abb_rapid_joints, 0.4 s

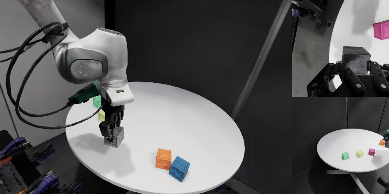R joints -19 2 -5 -151 0 154 46, 405 -174 132, 2 -1 -100, 93 36 2, 49. Camera 105 -494 517, 74 50 -45, 60 -79 11
MoveAbsJ [-18.7,2.1,-4.7,-150.5,-0.1,154.3,46.2], vmax, fine, tool0;
g_MoveTo 48.9;

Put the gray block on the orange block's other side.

MoveAbsJ [-19.1,15.0,-6.0,-133.9,2.4,148.9,52.5], vmax, fine, tool0;
g_MoveTo 9.0;
